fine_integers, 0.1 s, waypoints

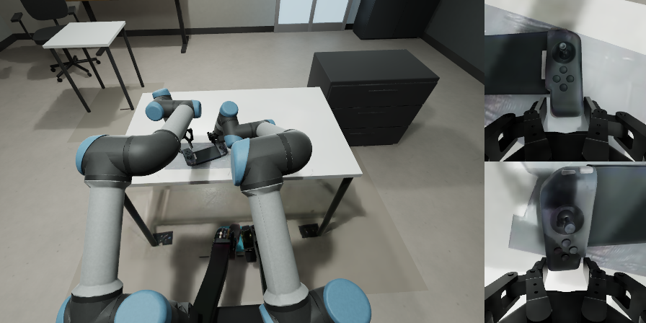R 813 97 33, 34 25 -91, -37 92 12, 44. L 758 262 33, -31 -25 -92, -37 92 -12, 45. Camera -115 9 894, 66 -3 -75, -5 -100 -1
81279,9735,3320,-4797,26984,2725,4365,75823,26175,3288,4882,-27237,2692,4528

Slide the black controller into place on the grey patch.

81450,9739,3644,-4795,26924,2731,523,75908,26079,3712,4894,-27272,2677,568
